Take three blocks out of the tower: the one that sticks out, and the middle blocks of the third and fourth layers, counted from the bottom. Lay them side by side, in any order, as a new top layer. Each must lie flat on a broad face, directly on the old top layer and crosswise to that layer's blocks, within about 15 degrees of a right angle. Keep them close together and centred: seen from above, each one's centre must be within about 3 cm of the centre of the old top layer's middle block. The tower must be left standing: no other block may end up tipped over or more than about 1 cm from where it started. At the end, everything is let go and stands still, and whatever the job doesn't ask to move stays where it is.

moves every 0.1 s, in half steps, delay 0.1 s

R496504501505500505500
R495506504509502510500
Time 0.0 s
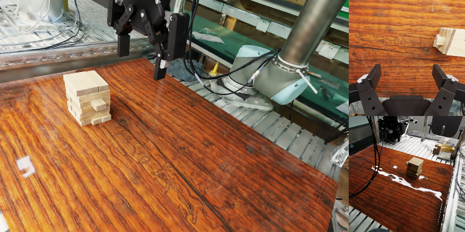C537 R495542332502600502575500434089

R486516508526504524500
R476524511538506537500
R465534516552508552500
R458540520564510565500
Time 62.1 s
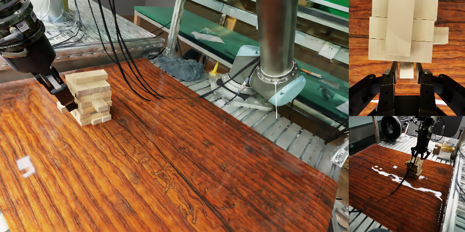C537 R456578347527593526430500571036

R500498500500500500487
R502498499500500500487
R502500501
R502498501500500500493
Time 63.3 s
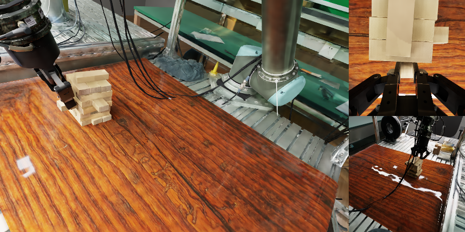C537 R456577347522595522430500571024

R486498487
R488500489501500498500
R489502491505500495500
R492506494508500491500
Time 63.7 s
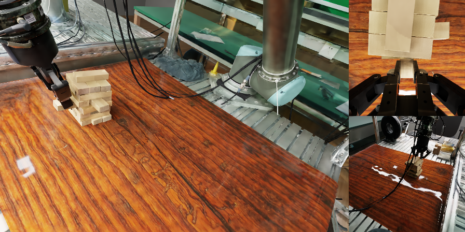C537 R454577346520596520430500571024

R496506495510500491500
R497506497509500493500
R499504498507500494500
hold
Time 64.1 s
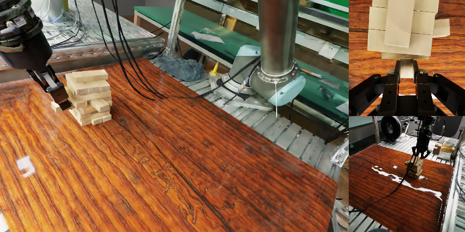C537 R454577345524594523430500571024

hold
hold
hold
R499500498500500500512
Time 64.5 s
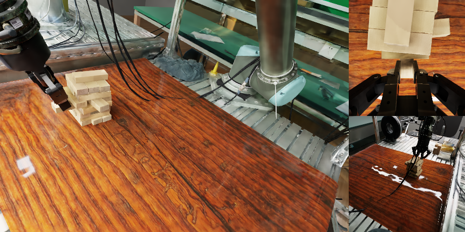C537 R454578345525594524430500571024

R499500498501500502512
R499500498501500502512
R500500500501500502512
R500500500500500500507
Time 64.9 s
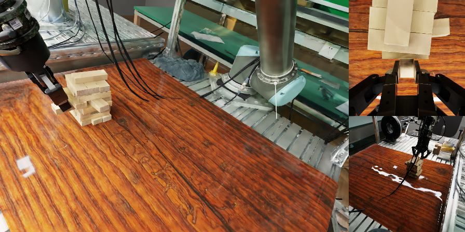C537 R454578345525594525430500571029

R501498502
R504494505
R509492508
R512490511501500498500
R515492515
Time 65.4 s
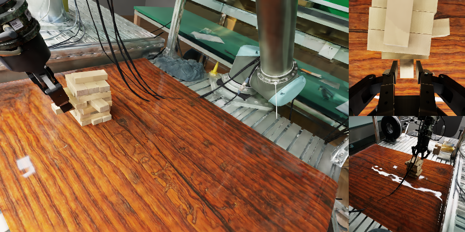C537 R454578345525594525430500571036

R515494516
R515496516503500497500
R513498515
R510498512
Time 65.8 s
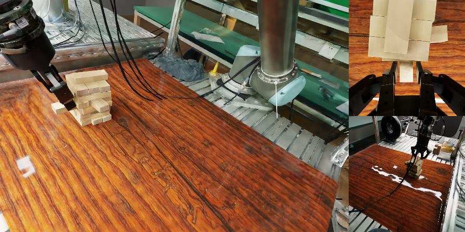C537 R456577346526593526430500571036

R507498509
R504498507
R501502504
R498504501
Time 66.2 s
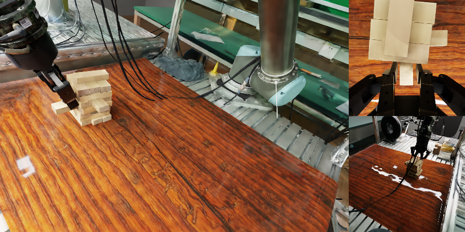C537 R457577347526593526430499571036

R496508499
R495510495
R495510497
R495508497
R495506497
R495504497
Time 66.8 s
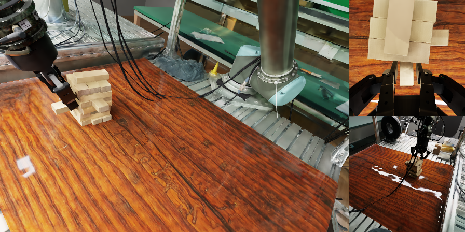C537 R456577347526593527430499571036

R498504499
R498504499
hold
hold
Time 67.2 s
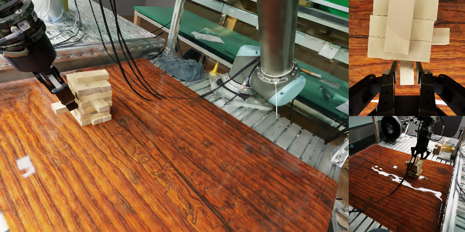C537 R456578347526593527430499571036

hold
hold
hold
R500498500500500500487
R500498500500500500487
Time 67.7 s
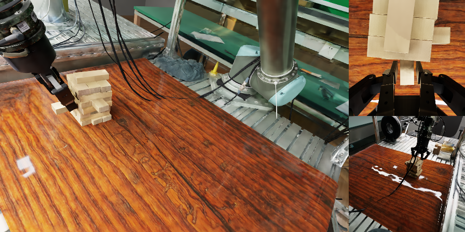C537 R456578347526593527430500571036

R500498500500500500487
hold
R502498499499500498493
R502498501
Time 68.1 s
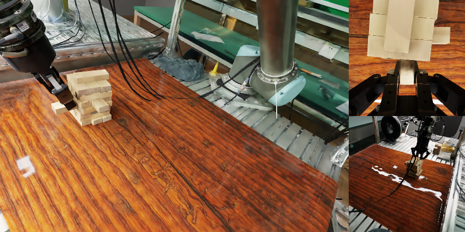C537 R456578347526593527430500571024

R500496500
R498496499
R495496495
R491498492
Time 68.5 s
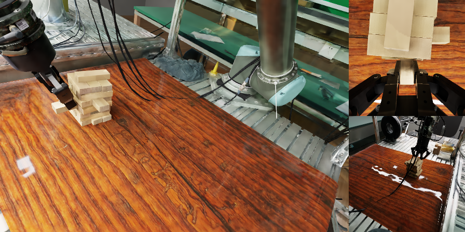C537 R456578347527593526430500571024

R489498491
R488500489
R488502489
R488502489
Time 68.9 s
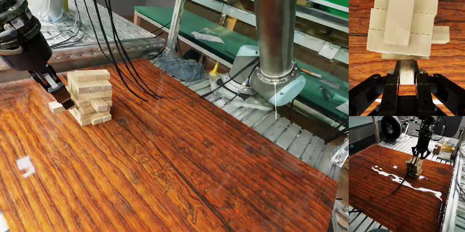C537 R455577346527593526430500571024

R491504492
R494504493
R496504495
R499504496
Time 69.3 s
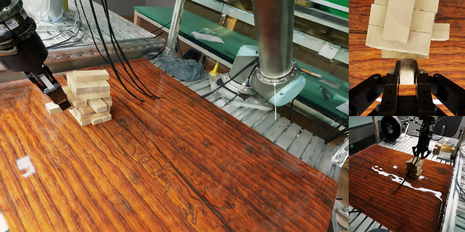C537 R453577345527593526430500571024

hold
hold
hold
R500500500501500502512
R500500500501500502512
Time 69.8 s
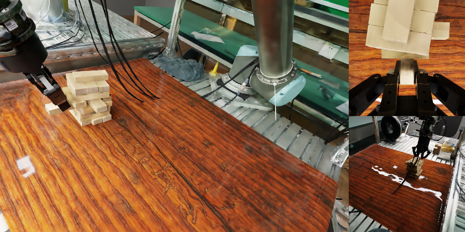C537 R453578345527593526430500571024

R500500500500500500512
R501498502500500500512
R501496502500500500508
R503494503
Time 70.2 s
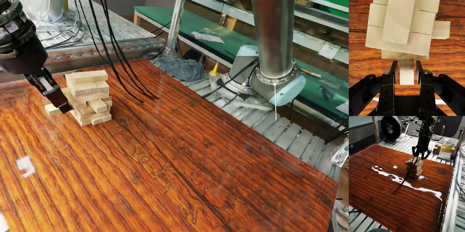C537 R453578345527593526430500571036

R505492505
R509492508
R512492511
R515494515
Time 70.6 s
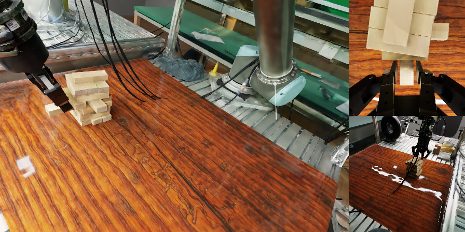C537 R454578345527593526430500571036

R515496516
R513498517
R510498514
R508500512
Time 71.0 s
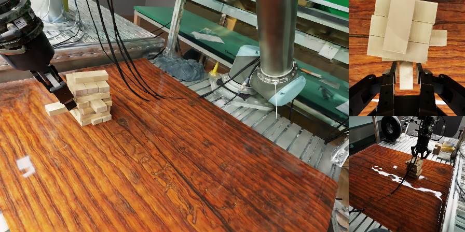C537 R456577346527593527430500571036

R504500507
R504500505
R498500501
R495502495499500502500
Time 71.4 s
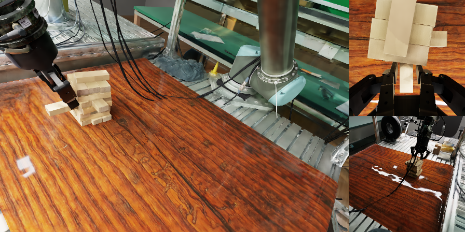C537 R457577347527593527430500571036

R484504486495500505500
R475506478492500509500
R466508468489500512500
R459508460487500512500
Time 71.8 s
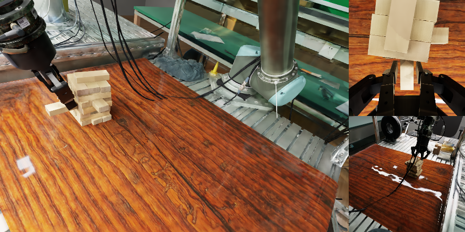C537 R456577347526593526430500571036

R456508456487500512500
R456508456487500512500
R463508465488500510500
R471508471492500509500
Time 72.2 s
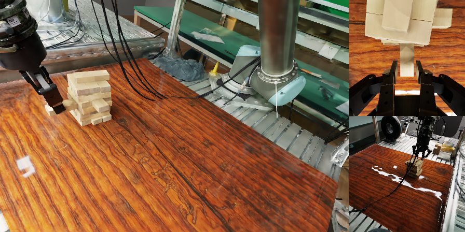C537 R451578342521596521430500571036

R480508481495500505500
R488508489
R494508493
R498506494
